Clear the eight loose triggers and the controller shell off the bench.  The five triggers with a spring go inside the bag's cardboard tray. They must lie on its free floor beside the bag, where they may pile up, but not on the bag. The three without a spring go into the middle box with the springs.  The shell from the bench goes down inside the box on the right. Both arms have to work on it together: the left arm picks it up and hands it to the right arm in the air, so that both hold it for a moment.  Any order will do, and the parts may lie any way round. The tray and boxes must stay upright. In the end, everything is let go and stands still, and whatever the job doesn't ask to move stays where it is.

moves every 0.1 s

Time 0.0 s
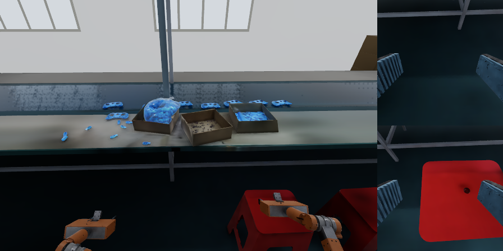C532 R599694385501568573600501498088e603655254 L403704370499568573600501500088e399657238 E500532

L501499502e499500502 B500500501
R499497503 L505495510500503500500e495499510
R499497503 L508491518500506500500e489498520
R499498502 L511486527499508500500e483495530
R500499501 L512482532498510501500e478492539
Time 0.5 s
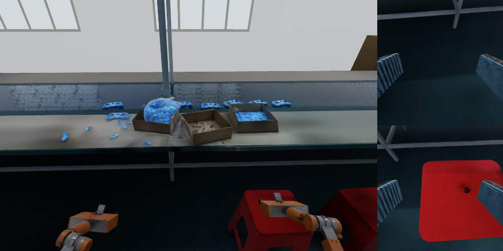C532 R599694385501568573600501498088e603655253 L406701377506570571600501491088e394655247 E500532

L511478536498513502500e474488546
L509474538498514504500e470482551
L505469538497515505500e466476555
L501465536496517506500e464469557
L494460533495517507500e463461557
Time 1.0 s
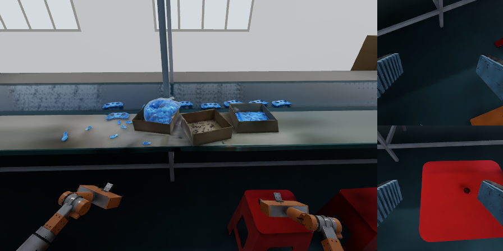C532 R599694386501568573600501498088e603655254 L409689393519577561592507462088e377643273 E500532

L486456528494516508500e462454555
L479451524494516508500e461447551
L473448519494515508500e461441545
L466443513493514508500e462436539
L462440506493513507500e464434531
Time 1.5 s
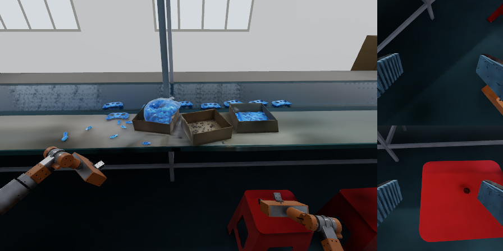C532 R599694386501568573600501498088e603655254 L397665400523588541576511435088e357615296 E500532

L460437501494511505500e466434523
L459437496494509504500e469435515
L460438491494508503500e472437508
L463439487495507501500e474441502
L466442485496506500500e477447497
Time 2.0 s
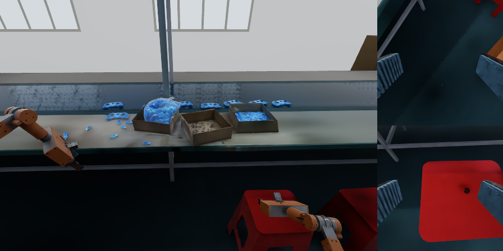C532 R599694386501568573600501498088e603655254 L377635394524594525562505422088e342584301 E500532

L471448485497505499500e481454494
L477455485498504498500e484462492
L481463487499503498500e488470492
L487472491499502498500e492479493
L493483495e496488496
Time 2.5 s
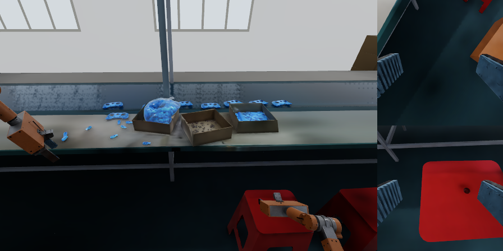C532 R599694386501568573600501498088e603655254 L367617386528594519557500418088e335568298 E500532

L499493500e498495498
L501498502
L501498502
L501498502
L502498502
L502499502
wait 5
R496495502500499501500e500499503
R488482509501498503500e503498511
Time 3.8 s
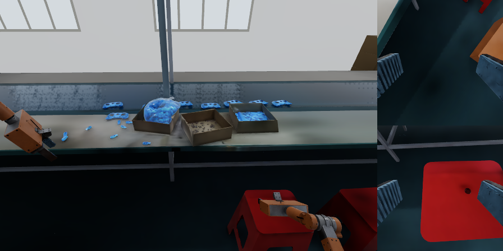C532 R597692386499568573600503499088e603654256 L366616386528594519557500418088e334567297 E500532

R476464517501495506500e506494522
R464446521502491509500e509491532
R455429522503488510500e512486540
R447418515502485509500e514481547
R442410505501481507500e516476551
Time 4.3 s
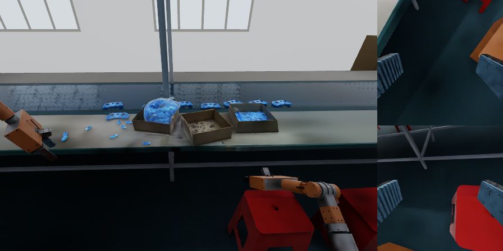C532 R574659394472565571596519521088e608647274 L366616386528594519557500418088e334567297 E500532

R441408491501478505500e517470553
R445411476500476502500e518466552
R453420461499474497500e518461550
R465430451500474493500e518458546
R478443445500475490500e517457541
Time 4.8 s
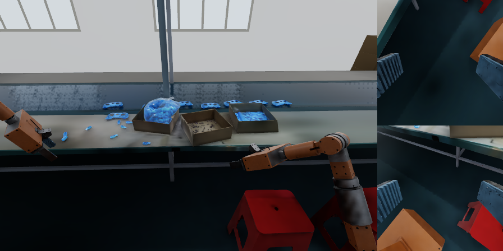C532 R548618374445568548576519562088e617629299 L366616386528594519557500418088e334567297 E500532

R490457443499477486500e516457536
R501468446499480484500e515458531
R510477454500483485500e513462524
R515484464500487486500e511469517
R514490474500491489500e508477512
